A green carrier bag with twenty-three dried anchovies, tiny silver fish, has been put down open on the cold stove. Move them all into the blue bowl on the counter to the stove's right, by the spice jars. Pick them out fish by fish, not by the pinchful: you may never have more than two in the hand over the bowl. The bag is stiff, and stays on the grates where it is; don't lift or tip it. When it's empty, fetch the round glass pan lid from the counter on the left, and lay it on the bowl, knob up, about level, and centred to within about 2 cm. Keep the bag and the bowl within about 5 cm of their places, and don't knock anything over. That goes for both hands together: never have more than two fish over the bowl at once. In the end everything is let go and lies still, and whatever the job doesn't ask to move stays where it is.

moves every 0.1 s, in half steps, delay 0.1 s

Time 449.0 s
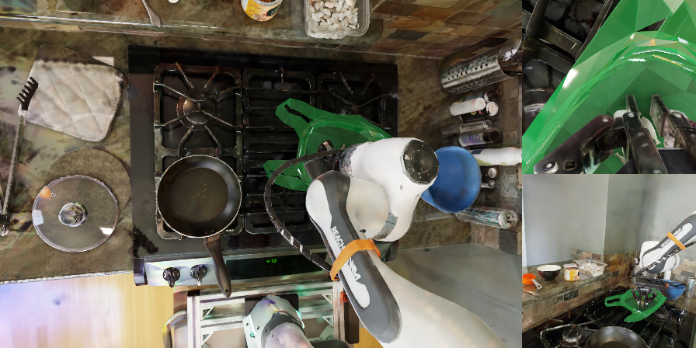C578 R579677253500600499449500586020e557543159

R521502510
R523500513
R518500512
R514500510
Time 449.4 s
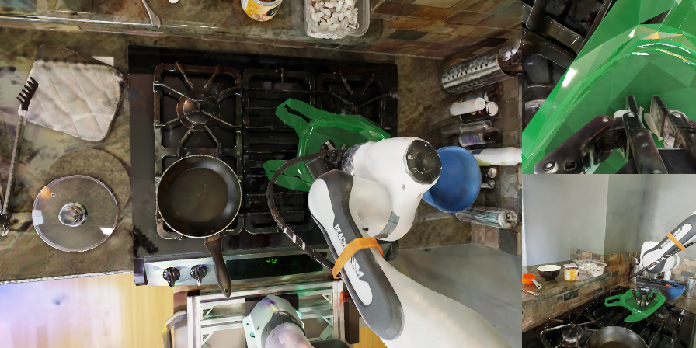C578 R580677253500600500449500586020e558544159

R510502508
R509500506
R509500506
R509500506
R506500506
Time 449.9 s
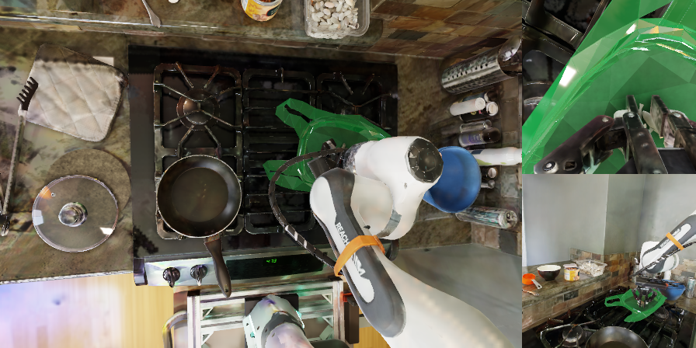C578 R581677254500600500449500586020e558544160

R503500505
hold
hold
R496500498
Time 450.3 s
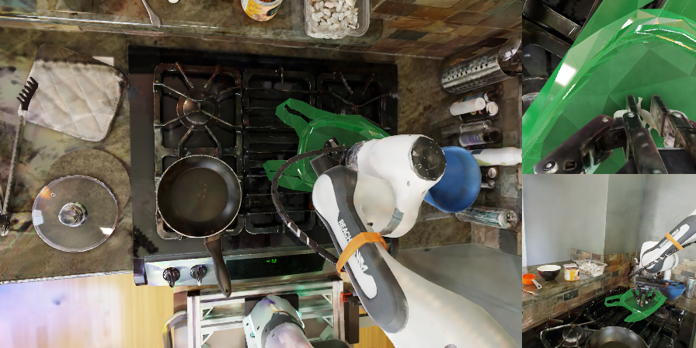C578 R582678255500600500450500586020e558544161

R496500498
R496498498
R496498498
R498498497
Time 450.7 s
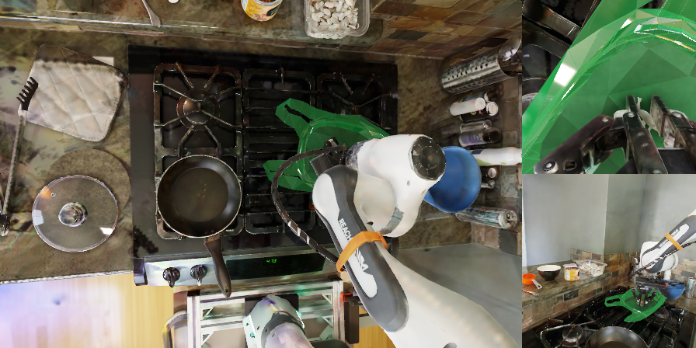C578 R582678255500600500450500587020e558544161

R498498497
R498498497
R498498497
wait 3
R499498498500500500480
R499498498500500500480
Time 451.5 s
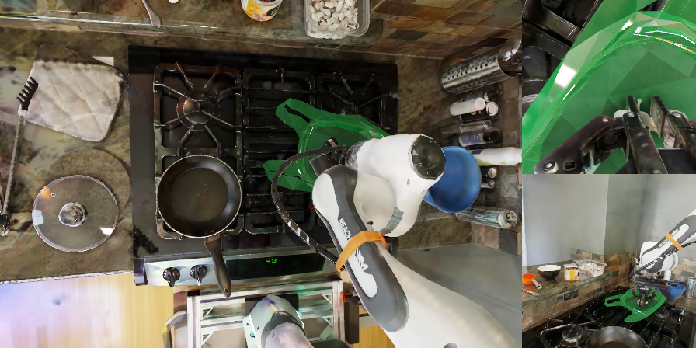C578 R582678255499600500450500586018e558544161

R501498497500500500483
R502498499500500500492
hold
hold
